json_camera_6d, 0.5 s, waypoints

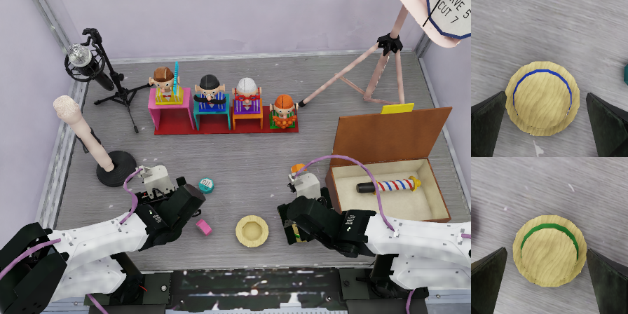R 165 163 953, -25 -17 95, 92 -35 18, 81. L -179 125 993, -23 -34 91, 94 -34 11, 80. Camera 957, -4 -49 -87
{"right": {"position": [0.165, 0.163, 0.953], "rotation": [-0.299, -0.924, -0.239, 0.921, -0.345, 0.183], "gripper": 0.081}, "left": {"position": [-0.179, 0.125, 0.993], "rotation": [-0.269, -0.879, -0.393, 0.935, -0.336, 0.112], "gripper": 0.080}}

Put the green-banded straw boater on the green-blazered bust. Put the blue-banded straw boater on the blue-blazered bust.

{"right": {"position": [0.168, 0.168, 0.958], "rotation": [-0.318, -0.923, -0.217, 0.920, -0.356, 0.163], "gripper": 0.081}, "left": {"position": [-0.182, 0.131, 0.998], "rotation": [-0.247, -0.891, -0.382, 0.937, -0.320, 0.142], "gripper": 0.081}}
